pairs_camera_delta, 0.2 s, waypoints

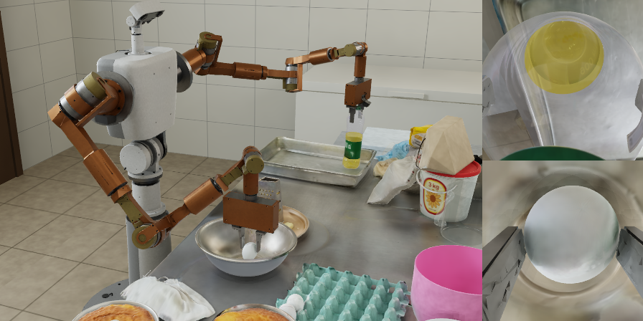R 27 248 1656, 0 94 35, 90 15 -40, 41. L 469 -176 2320, -1 94 35, -57 28 -77, 70. Camera 850, 0 -94 -34

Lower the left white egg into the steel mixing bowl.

R: position x=-1 y=+3 z=+1 grip=+13 | L: position x=+0 y=+3 z=+2 rotation rx=+0.1 ry=-0.1 rz=+0.1 grip=+14
